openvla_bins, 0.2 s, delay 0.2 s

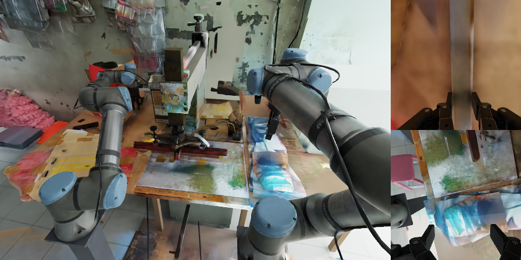R 295 13 825, -8 81 58, 35 -52 78, 88. L -435 -159 1509, 0 84 54, 100 5 -8, 34. Camera 740, 0 -83 -55

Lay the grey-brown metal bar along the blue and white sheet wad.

97 111 113 135 124 144 255 128 126 89 130 125 126 1
